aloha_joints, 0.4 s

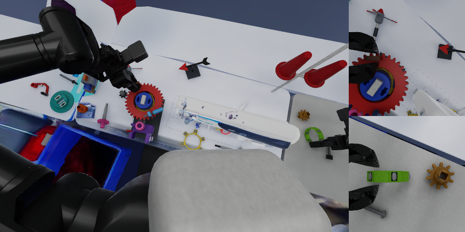R joints 156 -115 -149 -78 -11 64 56, 348 -591 36, -1 0 -100, 39 -92 0, 40. L joints -126 71 -130 -124 90 62 -3, 374 277 195, 16 -20 -97, -78 -62 0, 20. Camera 149 58 863, 20 5 -98, 24 -97 0
[-2.200, 1.247, -2.266, -2.160, 1.567, 1.086, -0.052, 0.21, 2.727, -2.002, -2.599, -1.366, -0.197, 1.113, 0.978, 0.43]

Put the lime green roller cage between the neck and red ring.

[-2.200, 1.247, -2.266, -2.160, 1.567, 1.086, -0.052, 0.23, 2.724, -2.017, -2.594, -1.345, -0.190, 1.099, 0.972, 0.43]
